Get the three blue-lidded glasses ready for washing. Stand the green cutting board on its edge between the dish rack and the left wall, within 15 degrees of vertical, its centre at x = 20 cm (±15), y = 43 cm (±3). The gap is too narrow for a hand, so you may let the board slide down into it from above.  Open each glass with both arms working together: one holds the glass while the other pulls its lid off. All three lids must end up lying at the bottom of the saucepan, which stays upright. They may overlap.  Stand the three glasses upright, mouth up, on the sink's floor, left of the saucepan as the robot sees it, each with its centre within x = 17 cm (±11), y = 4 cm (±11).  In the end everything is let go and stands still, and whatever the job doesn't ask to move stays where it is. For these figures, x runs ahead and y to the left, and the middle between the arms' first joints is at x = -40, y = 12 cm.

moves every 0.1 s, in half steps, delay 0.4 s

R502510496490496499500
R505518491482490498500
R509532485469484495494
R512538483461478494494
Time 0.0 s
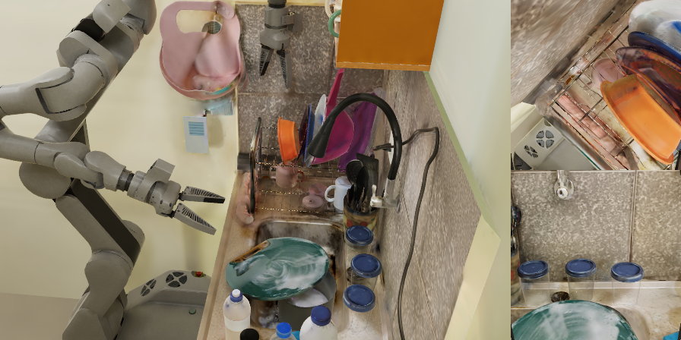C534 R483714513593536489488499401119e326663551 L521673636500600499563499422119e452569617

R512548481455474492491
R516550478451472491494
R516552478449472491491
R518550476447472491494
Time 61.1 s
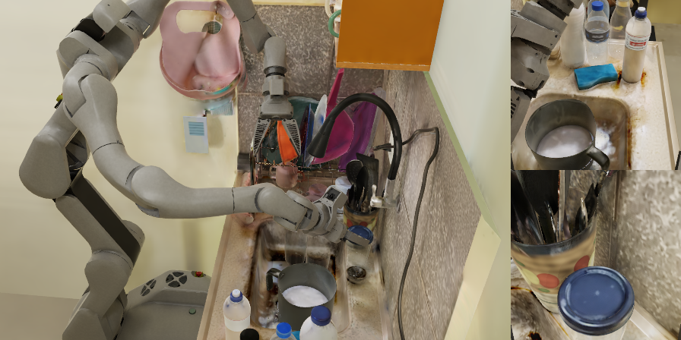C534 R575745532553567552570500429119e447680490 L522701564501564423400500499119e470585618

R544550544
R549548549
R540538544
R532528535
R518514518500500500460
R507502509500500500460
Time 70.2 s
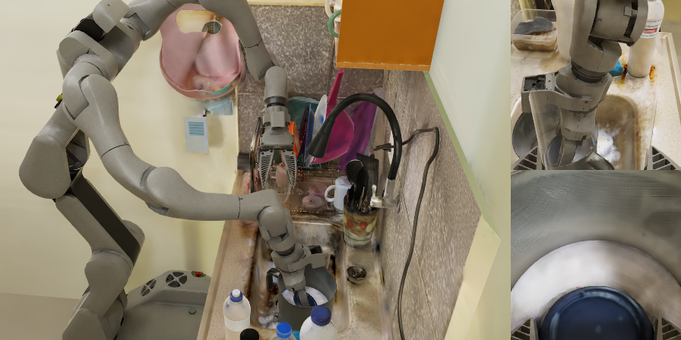C534 R545796508528596505515501401085e448687500 L523719550501564423400500498075e475599612

R496502498
R496502498
R496502498
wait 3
R498502502500500502514
R498502502500500500514
R500500502500500500513
R506496503
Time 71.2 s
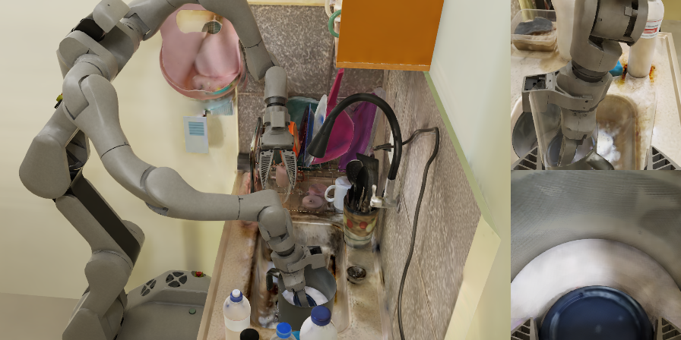C534 R545796508528596504515500401085e448687500 L523719550501564423400500498075e475599612

R508494503
R508494503
R506496503
R502468502501500494500
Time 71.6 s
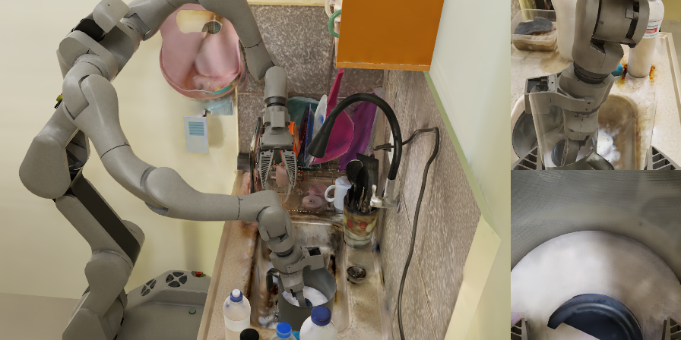C534 R543797507527596503515499401097e448687500 L523719550501564423400500498075e475599612

R498438500503500490500
R478416496503500486500
R469400493502500484500
R459394494504500482500
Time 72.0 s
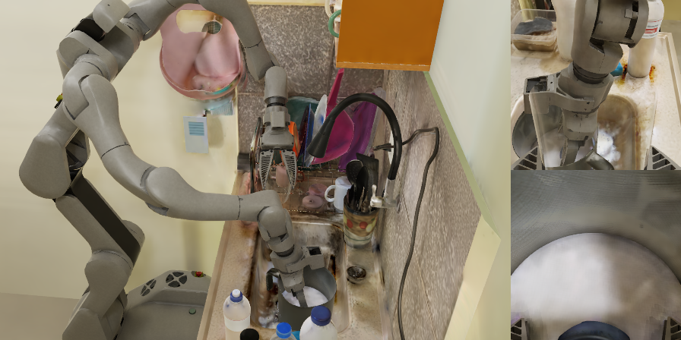C534 R545795508528596504515500401097e447687499 L523719550501564423400500498075e475599612

R454394498506500481500
R444396505510500481500
R439398512514502481500
R435414516517502484505
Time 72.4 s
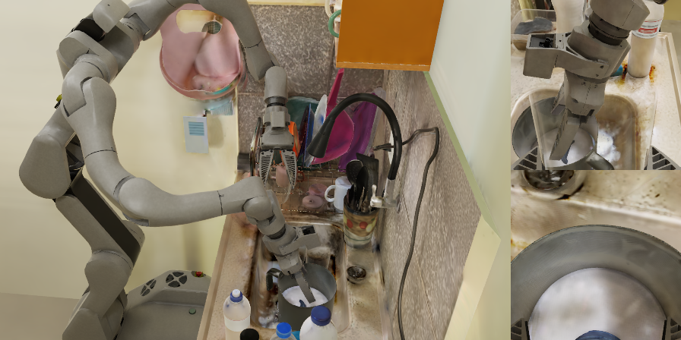C534 R545773508541591507514502401097e435686487 L523719550501564423400500498075e475599612

R431428519519502486505e392436444
R436446520517502490500
R436468522516500494500
R438472524516500494500e421516510
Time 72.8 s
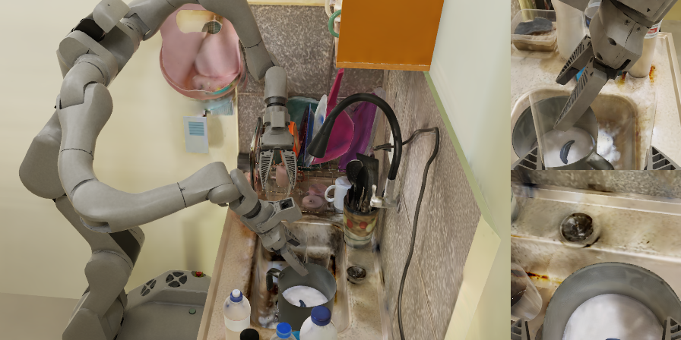C534 R538747510556582515513509401098e416680474 L523719550501564423400500498075e475599612

R436472528516500494500e422548528
R429454533521502492500
R429428535527502485505
R423422540529502485507
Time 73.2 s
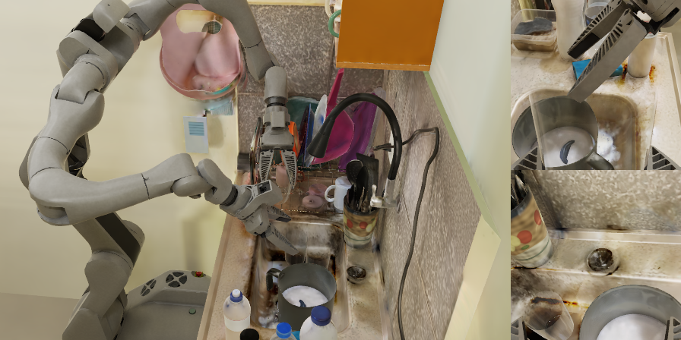C534 R531729513566572523513519403101e398671467 L523719550501564423400500498075e475599612

R427418539529504483505
R449436571523496486509
R469460599517486488508
R502482602509484489510
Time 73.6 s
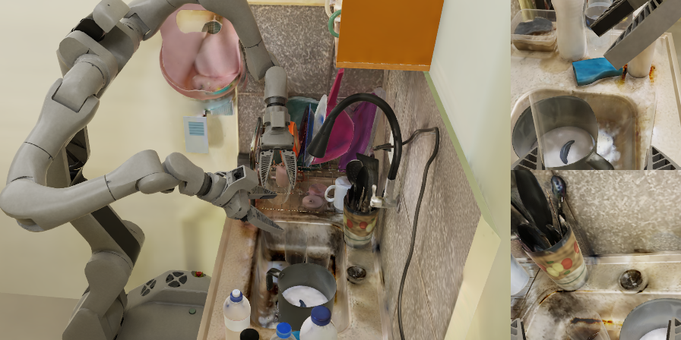C534 R520713518574559532515532406105e383680473 L523719550501564423400500498075e475599612

R525504588501488492507
R542512564499492494500
R552516541
R550518521
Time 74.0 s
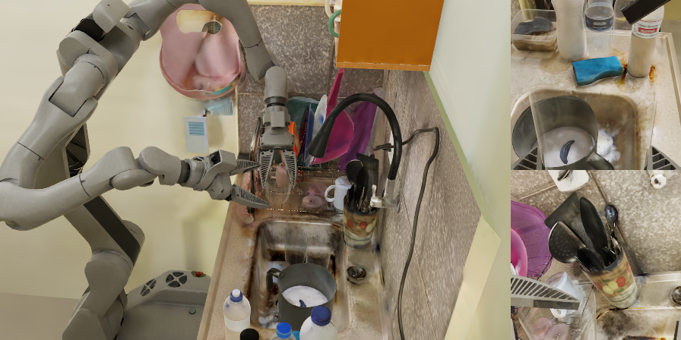C534 R512701532578546543523543413115e372686481 L523719550501564423400500498075e475599612

R544512516
R525506508498502498460
R512500499498502498460
R502502500500500500460
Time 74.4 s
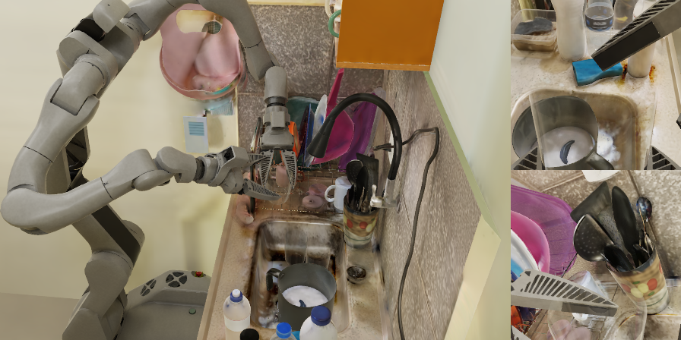C534 R520705545576544547528543414119e379688481 L523719550501564423400500498075e475599612

R500504500500500502460
R500504500500500502460
R498504500500500500460
R498504500
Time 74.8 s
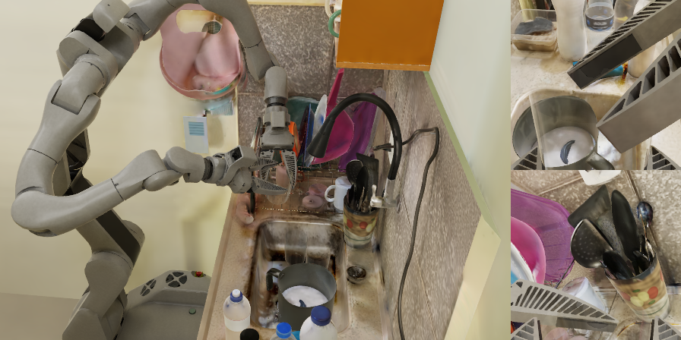C534 R524706546577543547528542414080e384689480 L523719550501564423400500498075e475599612

R498504500
hold
hold
hold
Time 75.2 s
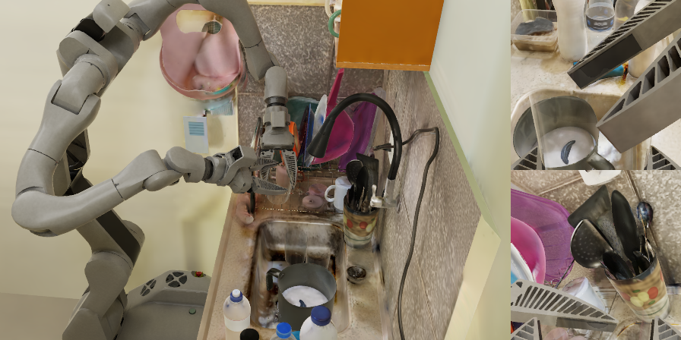C534 R524706546577543547528542414080e384689480 L523719550501564423400500498075e475599612

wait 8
L500502500500500500540
L500502500500500500540
L500500500500500500540
L504500500500498500514
L504500500500498500505
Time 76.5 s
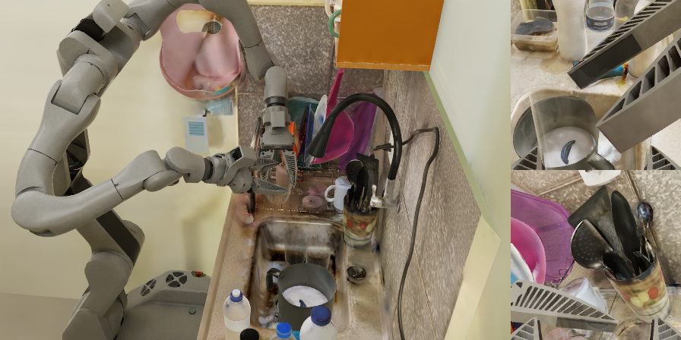C534 R524706546577543547528542414080e384689480 L523719550501564423400500498077e475599612

hold
hold
hold
L500482522
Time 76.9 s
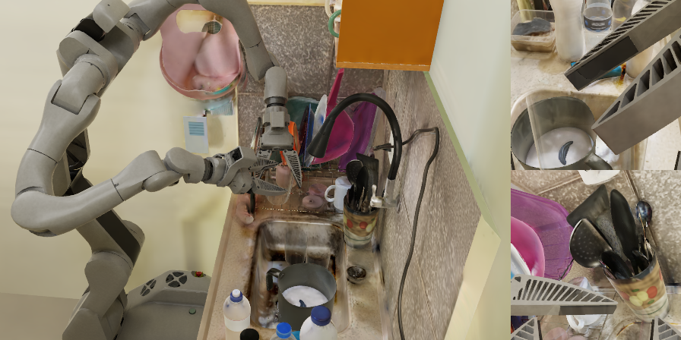C534 R524706546577543546528542414080e384689480 L522719550501564423400499499118e475599612

L500464542
R502518478498500500490 L499434554
R502538456496502500490 L495416557
R504580463482510504490 L498420544
R505612489472516505490 L499432530
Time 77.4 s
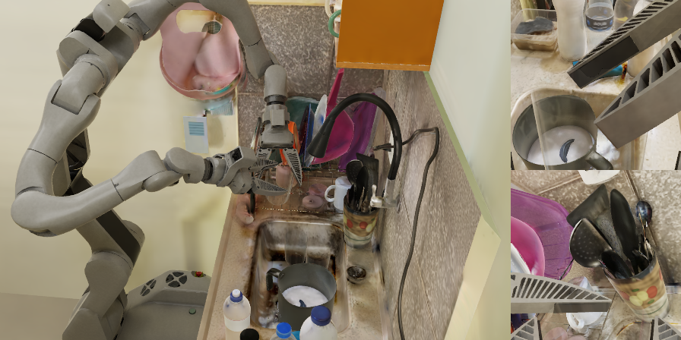C534 R524706546577543546528542414080e383689481 L523717553501564423400499498119e474597613

R506616516466516501490 L498464516
R514602519466516499490 L501488508
R518598520470516499490 L498500504
R523598514472516497490e519556570 L498500504
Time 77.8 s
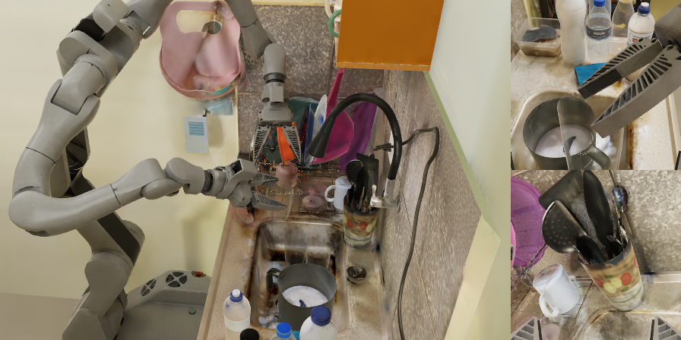C534 R524720541578549539524535409080e381690482 L522703562501564423400499498119e471587618

R523598510480512498490e511548569
R519602510488510499490
R517602504494506499490
R515600505
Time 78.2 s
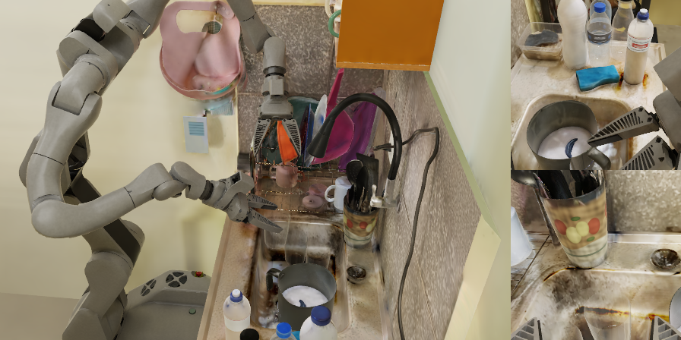C534 R524746546580558518513512402080e382698490 L522700564502564423400500498119e470584619

R514590499
R512582499 Le497504488
R512562497e505514534 Le497504488
R510546497e505512530 L498502496
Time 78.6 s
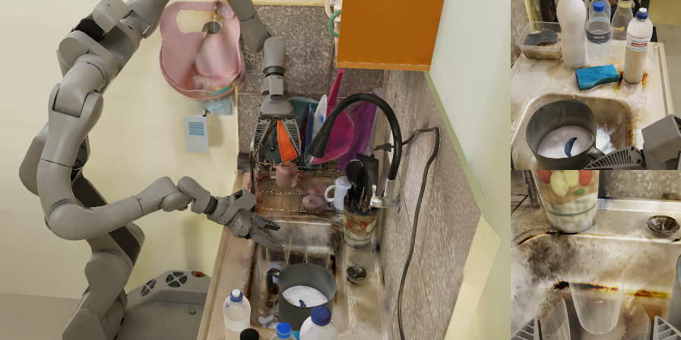C534 R526768548580559509509503400080e383705502 L522700564501564423400499498119e470584619

R508522497 L498502496
R501512494
R495510494
R495512494
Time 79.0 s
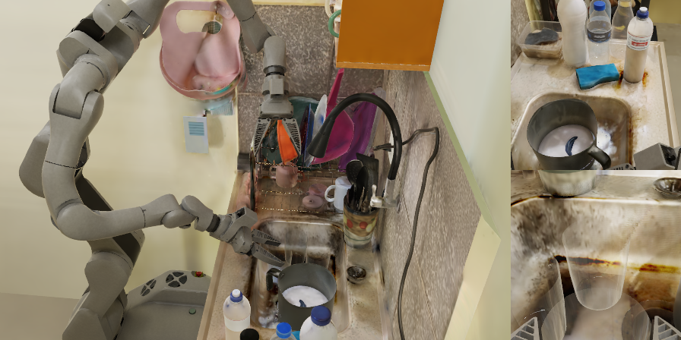C534 R527784549581558509509503400080e384707507 L522700564501564423400500498119e470584618

R495510494
R495510494
R495510494
R495510494
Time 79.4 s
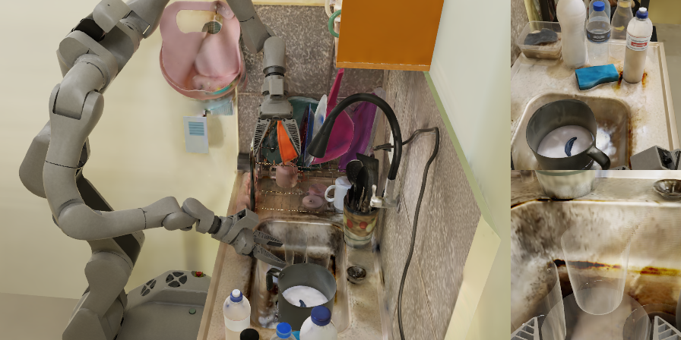C534 R528784549582557509508504400080e384708509 L522700564501564423400500498119e470585618

R495510494
R495510494
R495510494
R495510494
R495510494
R495510494498500502516
R495510494498500502516
R495510494498502502515
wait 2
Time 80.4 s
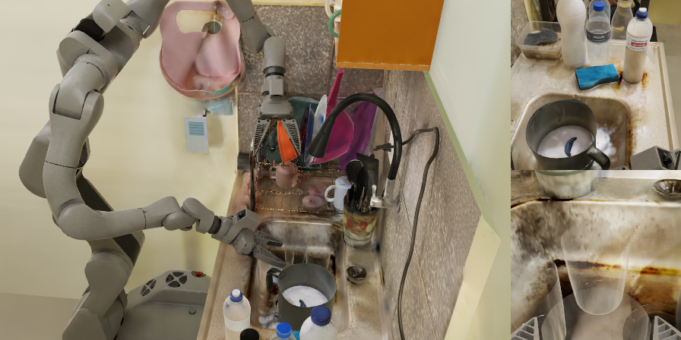C534 R528784549582557509508504400080e384708509 L522700564501564423400500498119e470585618

hold
hold
R500470500
R500438500
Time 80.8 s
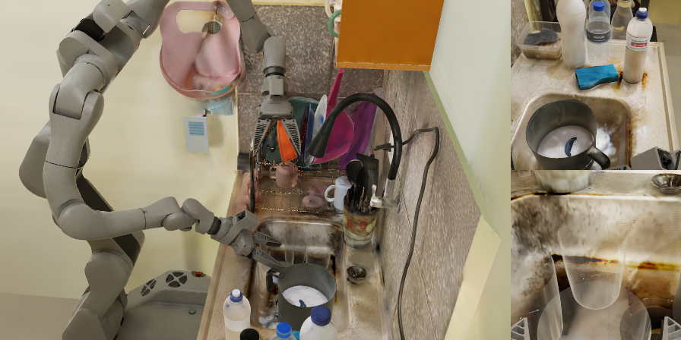C534 R527786548581558508508503400094e384708508 L522700564501564423400500498119e470585618

R487406493500498500508
R471394489498498500508
R450396485496496500516
R434406482496494502513
R438430484496494502514e449466469
R447448489498496502509e454474482
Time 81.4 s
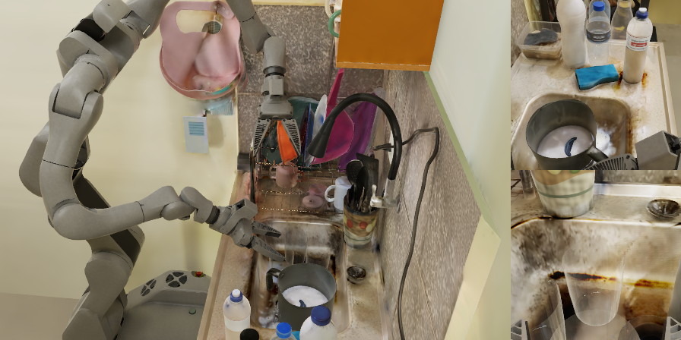C534 R526772548581558508508503400099e382706504 L522700564501564423400500498119e470585618

R466476497500498502505
R486494501
hold
hold
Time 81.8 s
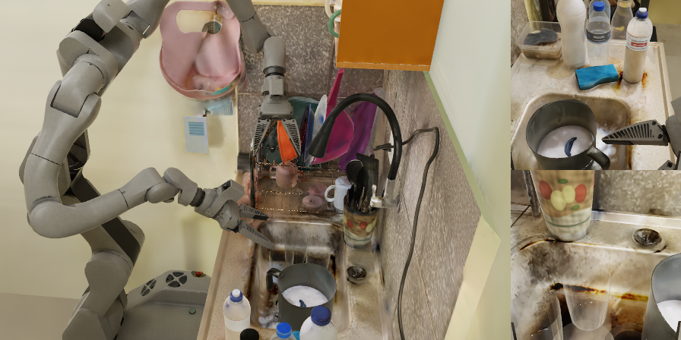C534 R516754544581558509511500401117e375700497 L522700564501564423400500498119e470585618

hold
hold
hold
hold
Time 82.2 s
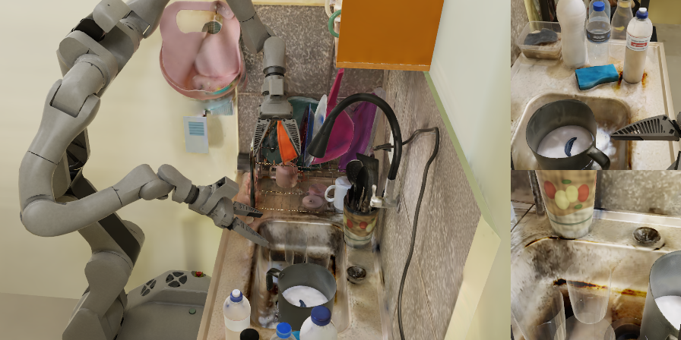C534 R513752544580559509511500401119e372698496 L522700564501564423400500498119e470585618

hold
hold
hold
hold
hold
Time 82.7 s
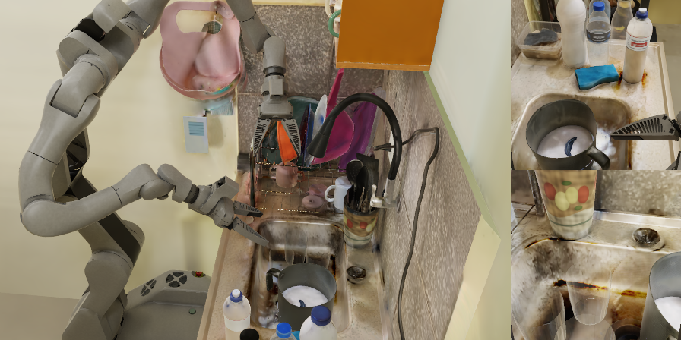C534 R513752543580559509511500401119e372698496 L522700564501564423400500498119e470585618

hold
hold
hold
hold
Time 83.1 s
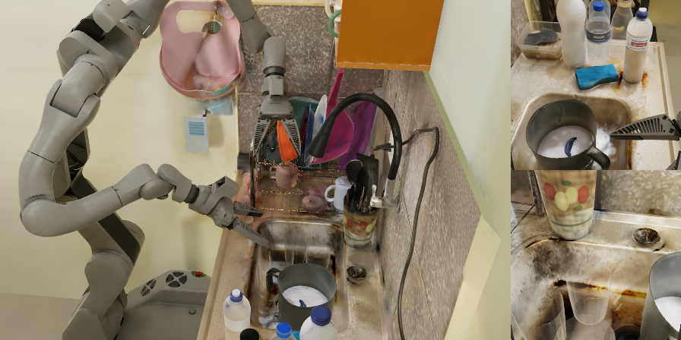C534 R513752543580559509511500401119e372698496 L522700564501564423400500498119e470585618

hold
hold
hold
hold
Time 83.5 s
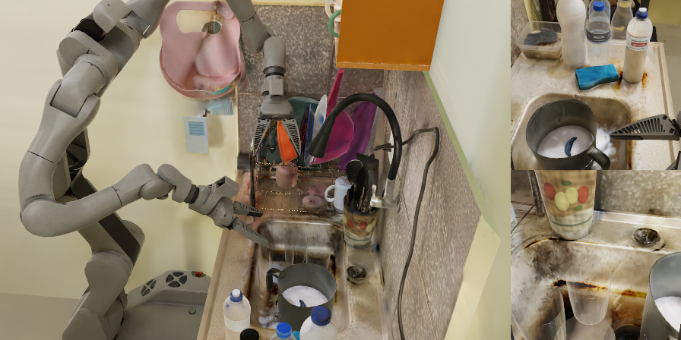C534 R513752543580559509511500401119e372698496 L522700564501564423400500498119e470585618

done
